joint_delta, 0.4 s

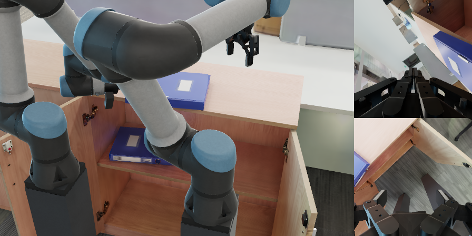R joints -204 -118 115 -90 -90 18, 333 -249 740, 3 -2 -100, -67 -75 -1, 85. L joints -198 -84 141 -52 -231 -51, 409 90 566, 53 -85 -7, 46 36 -81, 1. Camera -902 -421 1336, 80 24 -55, 29 -96 0

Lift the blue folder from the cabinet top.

L475503475558432459499
